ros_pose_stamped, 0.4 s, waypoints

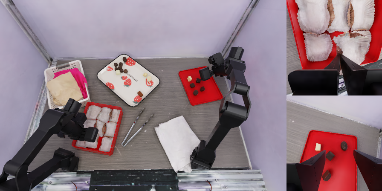R 473 -423 132, 60 20 -78, 36 -93 4, 50. L 108 227 96, -5 -23 -97, -20 -95 24, 1. Camera -115 -48 920, 48 0 -88, -1 -100 0
right_pose: {position: {x: 0.4730, y: -0.4230, z: 0.1321}, orientation: {x: -0.925, y: -0.181, z: -0.330, w: 0.041}}
right_gripper: {position: 0.0500}
left_pose: {position: {x: 0.1080, y: 0.2270, z: 0.0962}, orientation: {x: 0.988, y: -0.102, z: -0.014, w: 0.119}}
left_gripper: {position: 0.0011}

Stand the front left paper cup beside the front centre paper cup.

right_gripper: {position: 0.0498}
left_pose: {position: {x: 0.1138, y: 0.2689, z: 0.1065}, orientation: {x: 0.988, y: -0.096, z: -0.013, w: 0.120}}
left_gripper: {position: 0.0009}
